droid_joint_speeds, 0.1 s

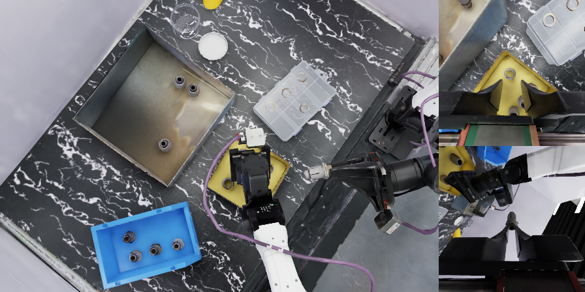R joints 96 55 47 -13 45 -102, 117 -8 312, 64 72 -26, -20 49 85, 18. L joints -43 90 43 2 2 3, 273 42 56, 49 -52 -70, -73 -68 0, 47. Camera 274 166 1027, 8 -11 -99, -80 -59 0

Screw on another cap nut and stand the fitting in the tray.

[0.00, -0.01, 0.00, -0.04, -0.02, 0.03, 1.00, 0.01, 0.01, 0.02, -0.02, 0.01, 0.01, 0.49]
